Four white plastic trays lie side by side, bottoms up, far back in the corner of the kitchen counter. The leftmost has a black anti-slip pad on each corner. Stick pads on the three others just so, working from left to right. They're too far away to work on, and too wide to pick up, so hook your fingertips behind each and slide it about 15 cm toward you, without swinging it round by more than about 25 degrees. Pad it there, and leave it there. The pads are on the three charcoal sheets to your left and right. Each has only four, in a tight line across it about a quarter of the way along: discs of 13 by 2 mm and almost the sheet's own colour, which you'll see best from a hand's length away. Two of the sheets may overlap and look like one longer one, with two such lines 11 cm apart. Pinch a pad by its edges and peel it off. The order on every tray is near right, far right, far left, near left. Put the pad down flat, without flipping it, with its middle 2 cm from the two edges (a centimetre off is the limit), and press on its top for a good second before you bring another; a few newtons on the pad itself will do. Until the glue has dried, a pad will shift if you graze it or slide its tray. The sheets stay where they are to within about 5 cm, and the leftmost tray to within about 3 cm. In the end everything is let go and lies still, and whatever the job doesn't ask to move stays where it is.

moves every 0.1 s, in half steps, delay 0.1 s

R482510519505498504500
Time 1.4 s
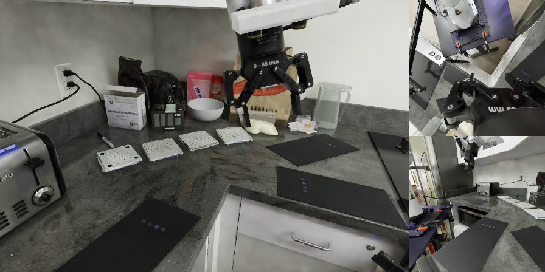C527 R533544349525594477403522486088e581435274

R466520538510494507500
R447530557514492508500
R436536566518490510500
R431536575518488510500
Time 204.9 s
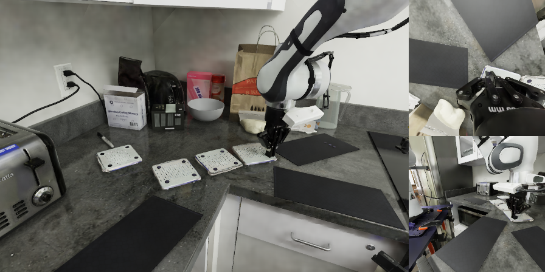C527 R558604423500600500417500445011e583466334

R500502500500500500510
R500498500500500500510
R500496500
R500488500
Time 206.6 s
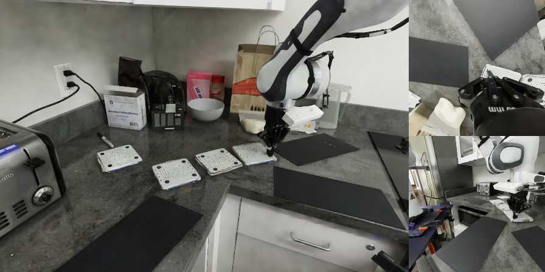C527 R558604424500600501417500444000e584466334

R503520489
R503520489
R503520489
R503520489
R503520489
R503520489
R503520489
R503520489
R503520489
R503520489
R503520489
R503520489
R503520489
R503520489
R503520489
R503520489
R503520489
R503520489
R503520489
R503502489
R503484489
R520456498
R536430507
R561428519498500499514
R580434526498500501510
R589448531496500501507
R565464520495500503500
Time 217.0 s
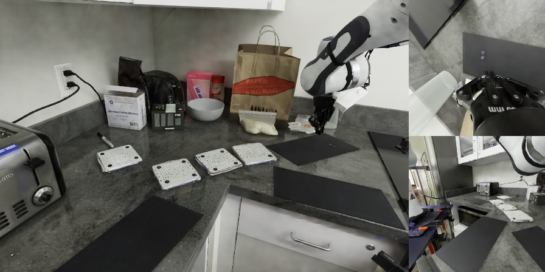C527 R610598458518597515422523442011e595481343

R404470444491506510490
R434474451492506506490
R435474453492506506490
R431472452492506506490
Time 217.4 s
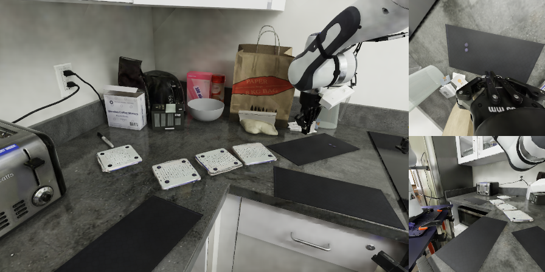C527 R597598454513598512421518441011e591478342

R419470450491506508490
R438470456493506504490
R434470455493506504490
R430470456492506506490
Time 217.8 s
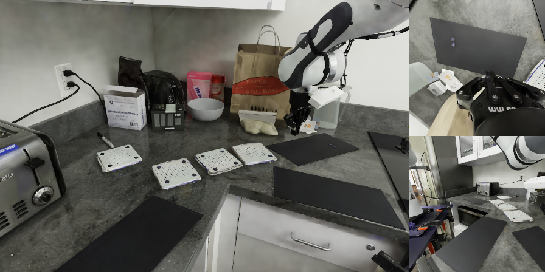C527 R587598452510599509420513441011e589477341

R418470452491506508490
R440470457493506504490
R436470456493506504490
R432472456493506504490
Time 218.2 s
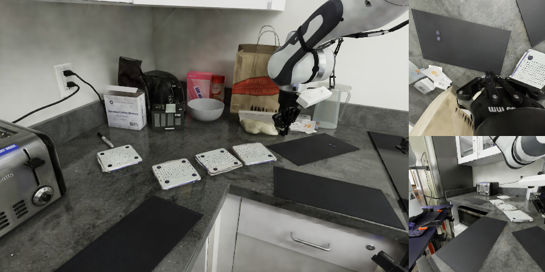C527 R574598449505600506420508441011e586477341

R420472453492506506490
R441472459493504504490
R441478459493504504490
R447484461495506503490
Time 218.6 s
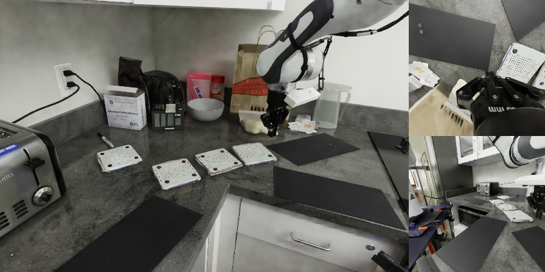C527 R563598446501600503420503440011e583476341

R448488463495506503490
R452492465495506503490
R461492469496506501490
R477500474496506499490
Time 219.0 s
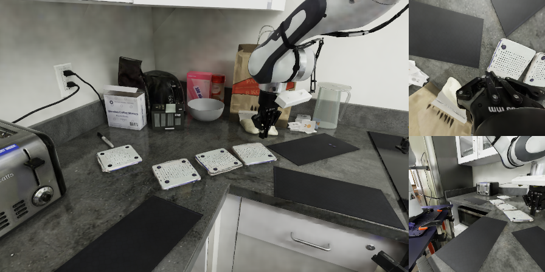C527 R555599444499600502420500441011e582477341

R488504478496506499490
R495508482
R498508485
R497506489
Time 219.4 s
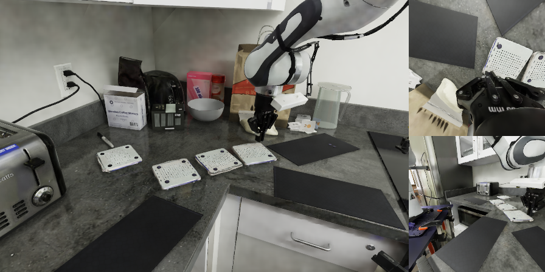C527 R553602442499600500419499441011e581478341

R494504492
R494504494
R495498496
R496494501
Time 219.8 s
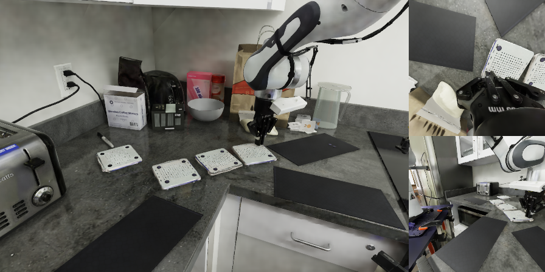C527 R553604441499600498419498441011e581479342

R497488503505504497490
R497486503505504497490
R497486503505504497490
R499486504505504497490
R501488502
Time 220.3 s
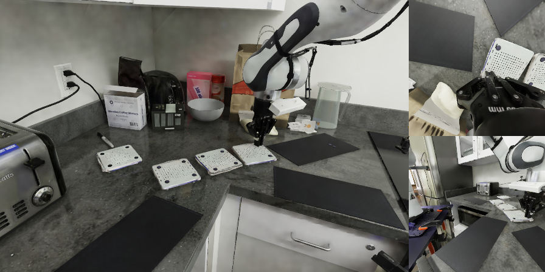C527 R552604441499600499419498442011e580479342

R504488499
R509490499
R509490497
R508494494
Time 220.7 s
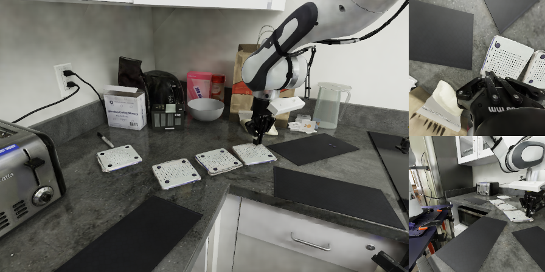C527 R551603442499600500418499442011e580478342

R505498491
R503500490
R502502492
R501502496
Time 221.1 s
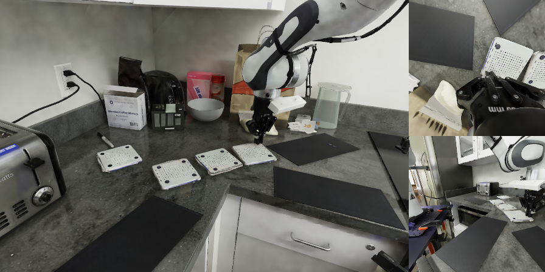C527 R552603441500600500418500442011e580478341

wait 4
R501502502
R503506505
R503508505
R503508505
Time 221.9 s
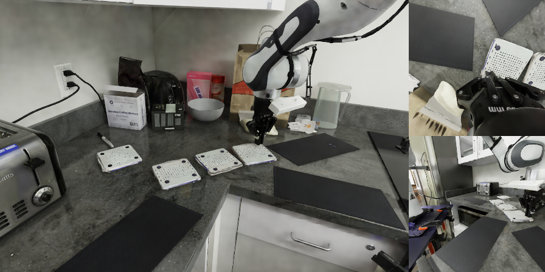C527 R553603441500600500418500442011e580477341

R501508504
R499508504
R499508504
R499508504
R499508504
R499508504
R499506504
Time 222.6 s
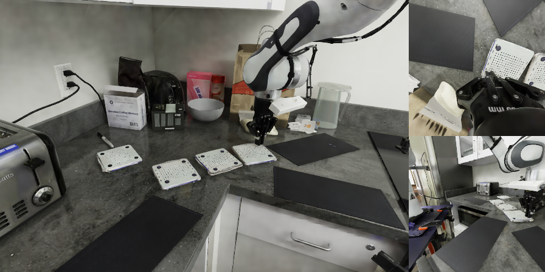C527 R553604441500600500418500442011e580478341

R499502504
R499500504
R498498506
R498498506
R499498504
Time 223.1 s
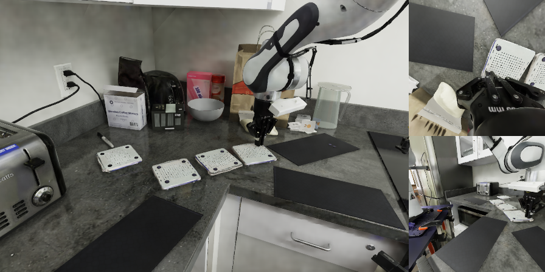C527 R553604441500600501418500442011e580478341

hold
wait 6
R500502500
R500504500
R500504500498500501514
